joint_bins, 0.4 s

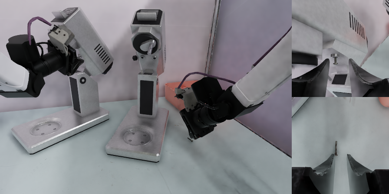R joints 15 92 34 17 13 -9, 366 -259 39, 76 -5 -65, 17 -95 27, 20. L joints -11 123 81 58 31 20, 590 113 272, 71 -67 23, -53 -72 -45, 31. Camera -114 55 399, 89 -25 -38, -27 -96 2

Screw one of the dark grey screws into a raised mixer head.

132 136 128 135 134 133 57 128 128 128 129 122 128 93
